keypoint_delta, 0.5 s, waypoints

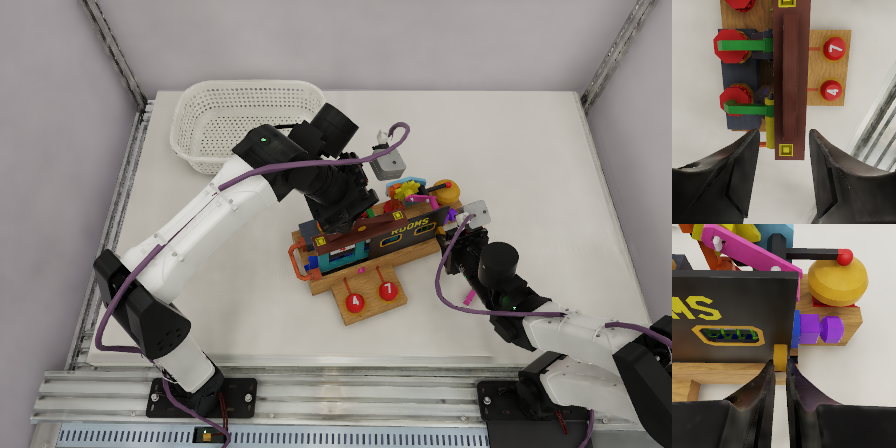R 204 857 473, -35 24 91, 93 0 36, 10. L 7 712 431, 50 84 21, 36 2 -93, 41. Camera 958, -1 86 50, 100 1 0

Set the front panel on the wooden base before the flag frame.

R483499496506502502488502495 L500500500502500496499500504
